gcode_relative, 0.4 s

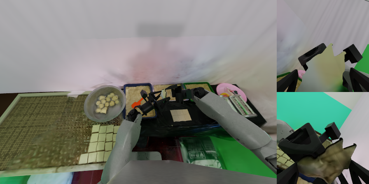R 430 -100 336, -18 98 10, 86 11 50, 75. L 435 -98 341, 41 -80 44, -86 -19 47, 79. Base. Head 0 56. Camera 160 59 785, 56 -2 -83, -1 -100 2

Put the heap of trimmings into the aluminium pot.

T1 G91 G1 X-0.3 Y-0.2 Z0.3 A0.0 B-0.1 C0.1 S71.5
T2 G91 G1 X0.8 Y1.6 Z-0.9 A0.0 B0.0 C0.2 S68.9
